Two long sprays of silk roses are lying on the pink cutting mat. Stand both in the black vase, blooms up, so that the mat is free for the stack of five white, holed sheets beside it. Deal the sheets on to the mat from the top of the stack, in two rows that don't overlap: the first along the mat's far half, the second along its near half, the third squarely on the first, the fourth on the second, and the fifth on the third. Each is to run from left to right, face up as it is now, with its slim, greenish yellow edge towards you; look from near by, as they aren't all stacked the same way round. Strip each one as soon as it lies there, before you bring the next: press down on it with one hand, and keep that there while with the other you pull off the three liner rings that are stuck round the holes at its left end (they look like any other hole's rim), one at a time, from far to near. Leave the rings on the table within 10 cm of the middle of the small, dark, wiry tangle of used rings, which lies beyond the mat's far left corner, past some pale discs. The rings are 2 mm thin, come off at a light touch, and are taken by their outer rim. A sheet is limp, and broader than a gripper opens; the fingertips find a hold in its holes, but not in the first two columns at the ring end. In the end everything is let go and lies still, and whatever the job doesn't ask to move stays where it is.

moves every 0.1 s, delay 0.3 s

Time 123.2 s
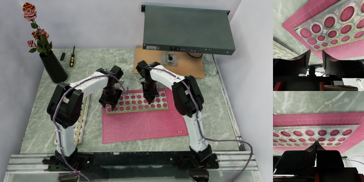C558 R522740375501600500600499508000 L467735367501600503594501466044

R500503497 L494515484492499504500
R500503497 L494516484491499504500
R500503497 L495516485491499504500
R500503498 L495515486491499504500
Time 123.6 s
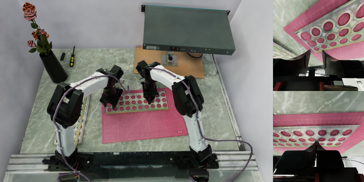C558 R522740375501600500600499508000 L468736368502600506594500466044

R500503497 L495513487492499504500
R500503497 L495509487493499503500
R500503497 L496507488494499503500
R500503497 L496507488494499503500
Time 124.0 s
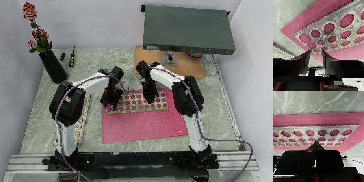C558 R522740375501600500600499508000 L468738368501600504594500466044

R500503497 L496507488494499503500
R500503497 L496507488494499503500
R500503497 L496506488494499503500
R500503497 L496506488494499503500
R500503497 L496506489495499502500
R500503497 L496506490496499502500
R500503497 L496506490496499502500
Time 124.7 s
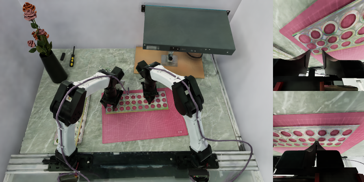C558 R522740375501600500600499508000 L467739368500600503594501466044

R500503497 L496506490496499502476
R500503497 L496506490496499502476
R500503497 L496506490496499502482
R500503498 L497506490496499502491
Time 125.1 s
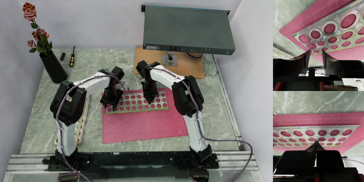C558 R522740375501600500600499508000 L468739368501600503594500466041

R500503497 L497506490496499502491
R500503497 L497506491496499501491
R500503497 L497498492496499501490
R500503497 L497490493496499501490
R500503497 L498482494496500501490
R500503497 L499475495496500501490
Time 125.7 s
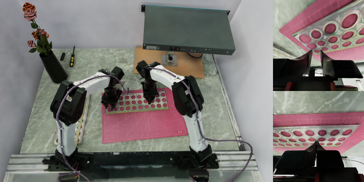C558 R522740375501600500600499508000 L467739368500600502594501467030

R500503498 L500470501499500501490
R500503498 L500468505501500500490
R500503498 L502472520505500498490
R500503498 L503475535510500497490
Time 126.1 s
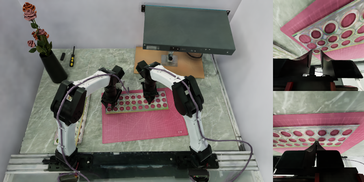C558 R522740375501600500600499508000 L467736368499600500594501467030

R500503498 L503480538512500496490
R500503498 L502484543513500496490
R500503498 L502487546515501496490
R500503497 L505486556518502495490
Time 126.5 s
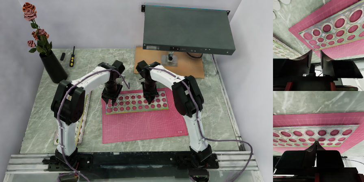C558 R522740375501600500600499508000 L469730372501600503595500468030

R500503498 L505486546516502496490
R500503498 L505485548517502496490
R500503498 L505484551518502496490
R500503498 L505483559520502495490
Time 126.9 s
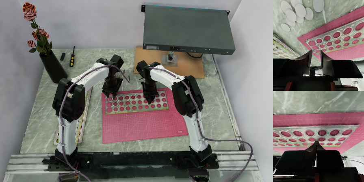C558 R522740375501600500600499508000 L469730382504599511595499469030

R500503498 L503483550518501496490
R500503497 L503482551519501496490
R500503497 L504480553519501496490
R500503497 L506479562522501495490
